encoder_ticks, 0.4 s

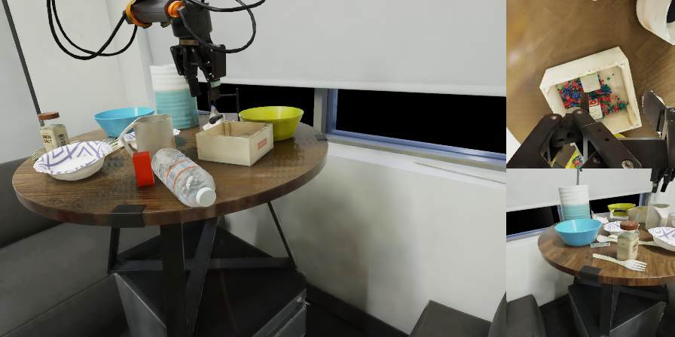R joints -17 -3 3 -115 2 118 -8, 553 -127 150, 14 2 -99, 11 99 4, 58. Camera 93 -595 238, 74 56 -37, 59 -81 -5
1854,2019,2087,745,2072,3386,1963,58

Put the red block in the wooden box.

1849,1904,2092,633,2052,3353,2107,58
